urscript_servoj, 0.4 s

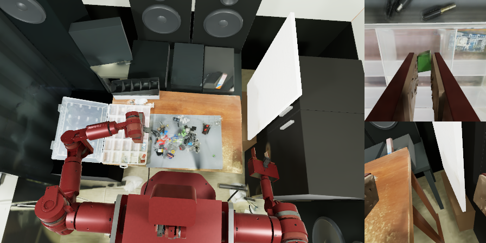R joints 61 -77 -74 -117 39 24 -1, 336 -413 108, 93 0 -37, -12 -94 -32, 74. L joints 23 76 -10 -92 -68 95 13, 403 214 75, 0 0 -100, -100 -3 0, 9. Camera 69 -12 1311, 32 1 -95, 7 -100 1
servoj([1.0569, -1.3369, -1.2854, -2.0461, 0.6727, 0.4191, -0.0108]) # right
rq_move(0) # right
servoj([0.3941, 1.3271, -0.1786, -1.5996, -1.1877, 1.6600, 0.2326]) # left
rq_move(225) # left

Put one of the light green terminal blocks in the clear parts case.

servoj([0.4440, 1.3425, -0.1357, -1.5635, -1.1374, 1.6011, 0.2447]) # left
rq_move(255) # left
